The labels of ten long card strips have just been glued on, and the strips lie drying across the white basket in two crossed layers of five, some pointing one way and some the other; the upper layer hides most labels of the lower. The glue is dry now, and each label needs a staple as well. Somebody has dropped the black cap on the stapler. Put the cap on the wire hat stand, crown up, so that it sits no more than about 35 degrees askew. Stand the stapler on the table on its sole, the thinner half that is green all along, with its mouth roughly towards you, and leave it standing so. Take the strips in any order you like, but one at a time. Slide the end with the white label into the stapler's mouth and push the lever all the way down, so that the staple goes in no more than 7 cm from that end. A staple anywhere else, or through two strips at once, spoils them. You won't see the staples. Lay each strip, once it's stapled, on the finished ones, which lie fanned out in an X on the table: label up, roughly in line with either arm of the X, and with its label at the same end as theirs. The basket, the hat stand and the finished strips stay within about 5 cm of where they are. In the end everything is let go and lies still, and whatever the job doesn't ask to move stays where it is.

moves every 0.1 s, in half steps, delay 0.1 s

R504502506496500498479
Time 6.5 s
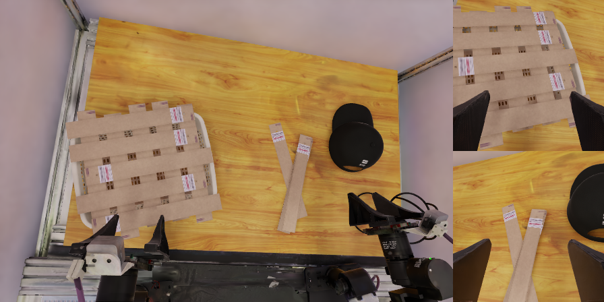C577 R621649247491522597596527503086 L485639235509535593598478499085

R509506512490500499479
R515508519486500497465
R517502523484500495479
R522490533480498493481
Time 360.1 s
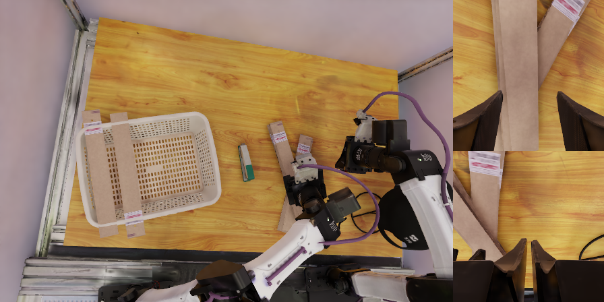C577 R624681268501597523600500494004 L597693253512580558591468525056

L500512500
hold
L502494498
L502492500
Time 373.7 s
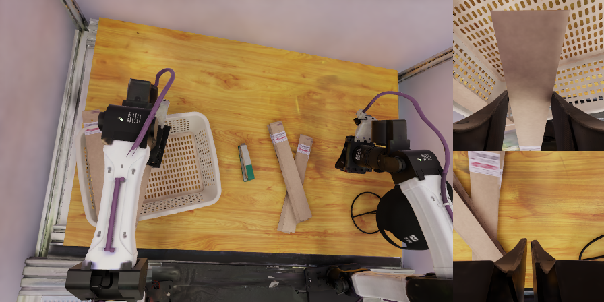C577 R624681268501597522600500494004 L483673265500600499597500477043

L562470460508556500490
L562470458510558499490
L562468458510556499490
L560470456508556500490
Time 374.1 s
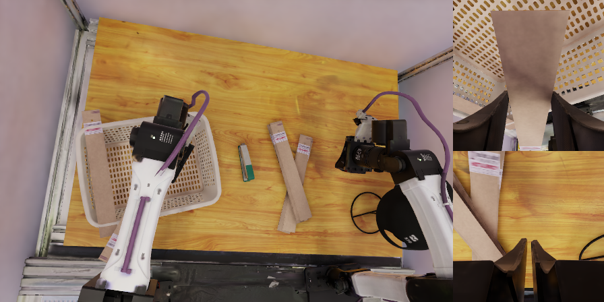C577 R624681268501597522600500494004 L493672258500600500587500451043

L560470458508556500490
L558472459508556500490
L558474457506556500490
L557474455506556500490
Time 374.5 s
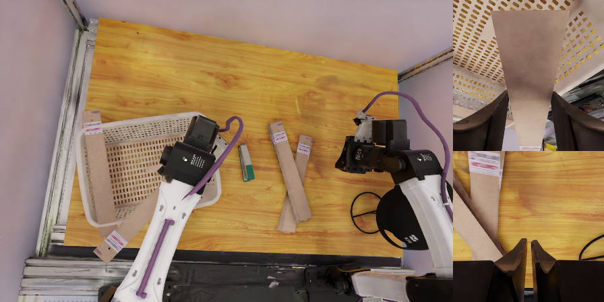C577 R624681268501597522600500494004 L503671252500600501570501429043

L557474455506556498490
L557476455506554500490
L555476455506554498490
L557476455504554498490
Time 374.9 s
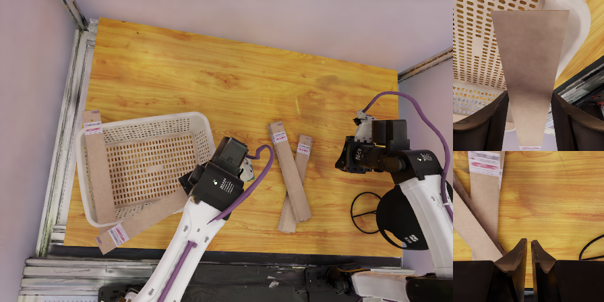C577 R624681268501597522600500494004 L514669244500600502545501411043

L555478455504554500490
L555478453504556500490
L555478451502556500490
L553478449502556500490
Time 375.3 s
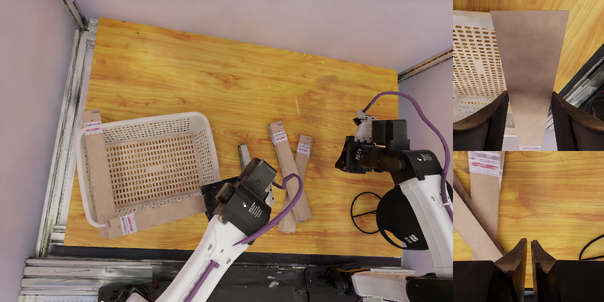C577 R624681268501597522600500494004 L525669238501600502518502402043

L551478449502554500490
L551478451502554500490
L551478451500554500490
L551478451500554500490
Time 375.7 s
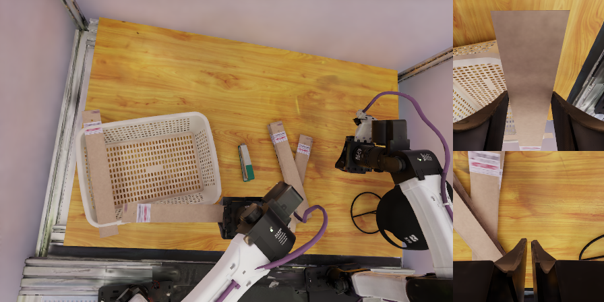C577 R624681268501597522600500494004 L533669231501600502495502400043

L553478453500554500490
L557480455500556500490
L559486454498556502490
L559494454496556504490
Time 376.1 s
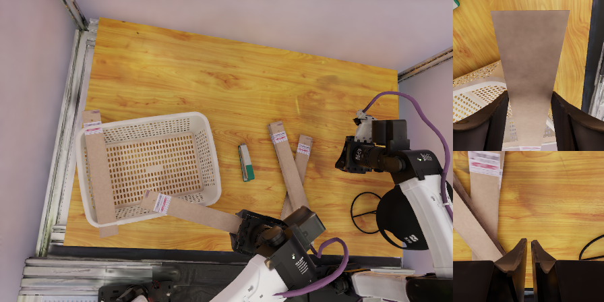C577 R624681268501597522600500494004 L542667224503600502468503405043

L557502453496556504490
L555504451496556504490
R476504493500498500500 L555506447496556502490
R451508489500494500500 L559506446496556502490
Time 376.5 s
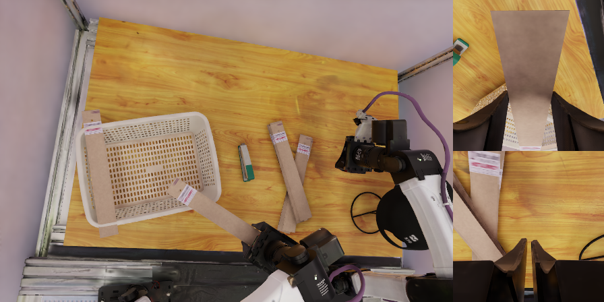C577 R624681268501597523600500494004 L551669217501600501443501418043

R425510480502492500500 L553510451494550500490
R406514473500490500500 L549514455494546500490
R408516467500492500500 L542514461494540498490
R414512467502494498500 L540518462494538498490
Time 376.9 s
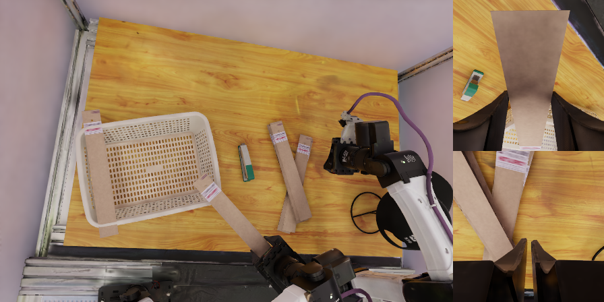C577 R613682267498597523600502501004 L558672209499600499425499434043

R420512469502496498500 L542526457494538496490
R418512469504496496500 L539534454494538498490
R445508477 L528530464494530500490
R446510475502500496500 L524540461492530500490
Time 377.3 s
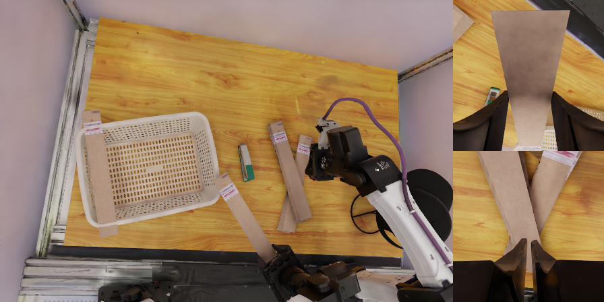C577 R597684263496597523600502509004 L564675203500600499414499450043

R444514475502500496500 L521546457492530500490
R430518470502498496500 L523556447492534500490
R444518475 L521542455492528500490
R440522475500498494500 L523548451492528498490
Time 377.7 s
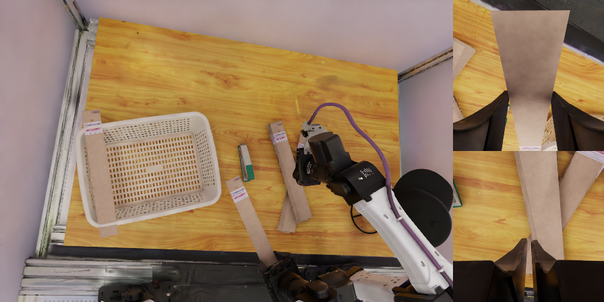C577 R588684260494597525599503512004 L566681198499600497408498460043

R441522479500498494500 L521554449492526498490
R429520480500498494500 L516566439492530498490
R439512486 L515550447494524498490
R441504489504498498500 L516546459494520498490
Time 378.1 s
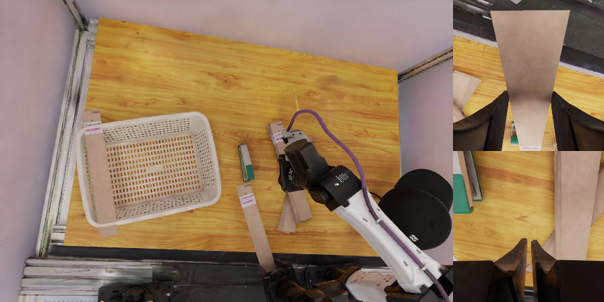C577 R576688255494597522598502517004 L568690190499600495403498475043

R451502491506500498500 L515540475494514498490
R451504493506500498500 L509540481494512498490
R451506491504498496500 L503540480494510500490
R459506490 L503532478494510502490
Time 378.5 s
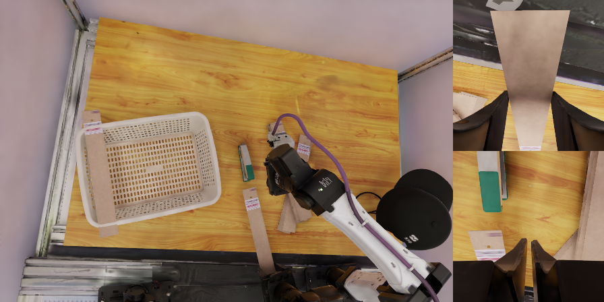C577 R569688254493597523598503519004 L569694188500600494402499479043

R468504496504500496500 L505530482494508502490
R480502495504502496500 L503528488494506502490
R484502495504502496500 L500528492496504502490
R484502495504502496500 L496526492496504502490
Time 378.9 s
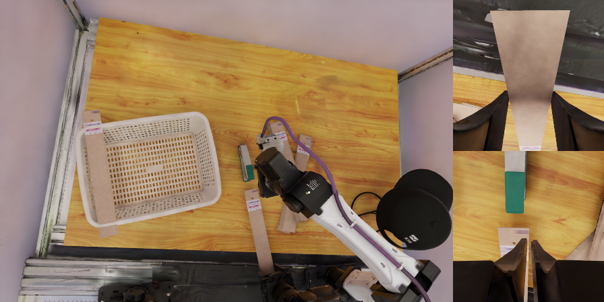C577 R564689253492597523598503521004 L570698187501600494402500481043

R484502495504500496500 L496526494
R482502495504500494500 L496526494496502502490
R486502497504500494500 L498522494496502504490
R490502499504502494500 L498518494496502504490
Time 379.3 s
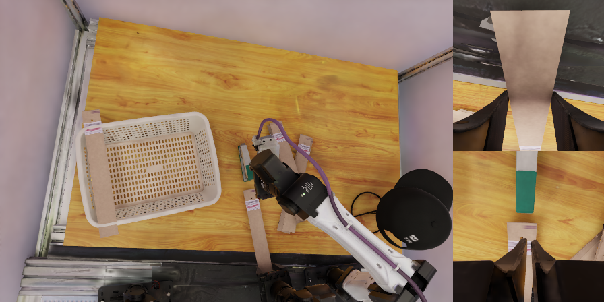C577 R561689252492597524597503522004 L570701187501600494402500482043

R500502496502502494500 L498512494496502504490
R504502498502504494500 L496508494
R504500498502502494500 L496506494496502504490
R504500498502502494500 L496506494496502504490
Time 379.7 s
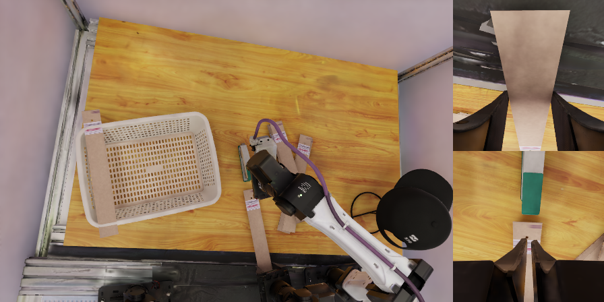C577 R560689253492597524597503522004 L570702187501600494402500482043

R504500498 L494506494496502504490
R504502496 L496504496
R506502496
R504500498
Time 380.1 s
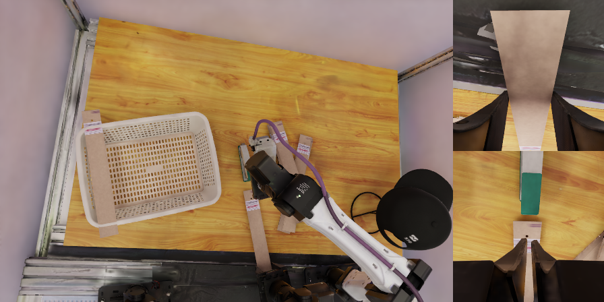C577 R560689252494597525598501522004 L570703186500600493401499483043

hold
hold
hold
hold
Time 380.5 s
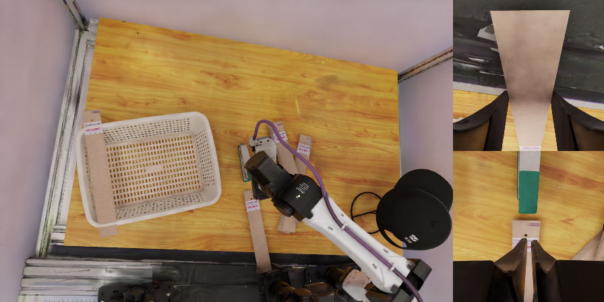C577 R560689252495597525598500522004 L570703186500600492401499483043

R495502518 L497492514
R492502535 L496486528
R492504533 L497486524
R496506534 L500484530
R504506532 L504486528
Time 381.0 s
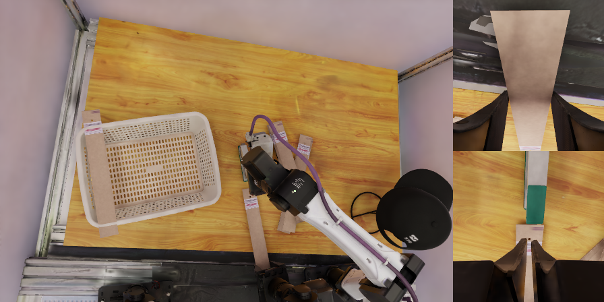C577 R558690256494597525598500521004 L568703189498600492401497484043

R502502536 L506484526
R504502528 L507484522
R503502522 L507488520
R503502518 L509488515
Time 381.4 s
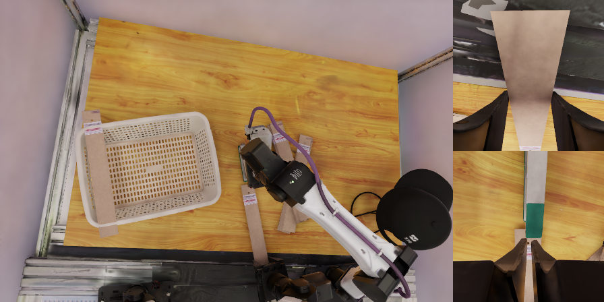C577 R557690260494596526598500520004 L568703191498600492401496484043

R503502520 L509490515
R503504522 L509492517
R503504522 L509494517
R503504518 L509494517
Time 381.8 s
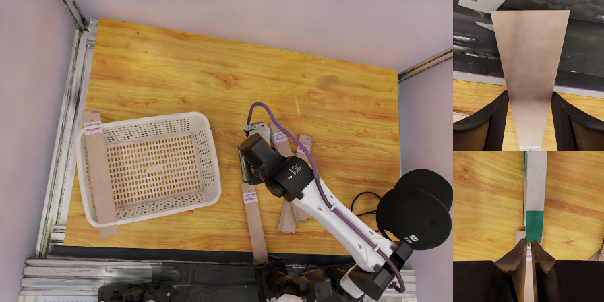C577 R556690263495596526598500521004 L568703192498600492401497484043

R505504512 L509494514
R506502506 L509494510
R506500504 L510494507
R506500504 L508494508
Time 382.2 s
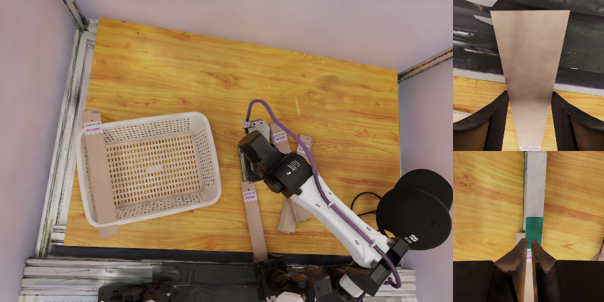C577 R556691264495597525598499521004 L568703193498600492401497484043

R506500504 L508494508
R504500504 L508494508
L508494506
L510494503
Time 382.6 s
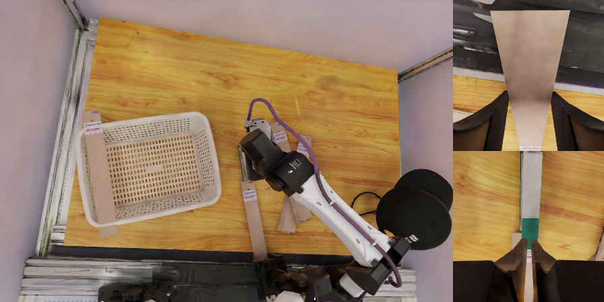C577 R557691265495597525598499521004 L568703194498600492401497484043

R496502496 L508494502
R498502498 L508496502
L504496502
L502496500
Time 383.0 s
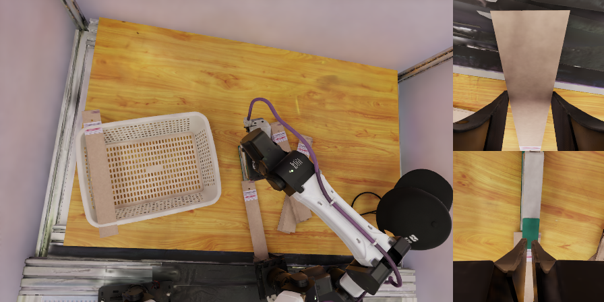C577 R557691265494597524598500522004 L568702194499600492401498484043

hold
R500506500 L499496510
R500510500 L497496522
R502514500 L496496532
R502518500 L492498541
R504522500 L492500541
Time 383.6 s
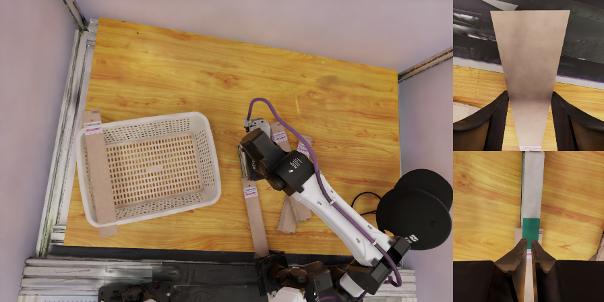C577 R557691265494597524597500522004 L568702197500600492401499483043

R506524500 L492502537
R506522500 L494502528
R504516500 L493510520
R504514502 L493516514502502504490
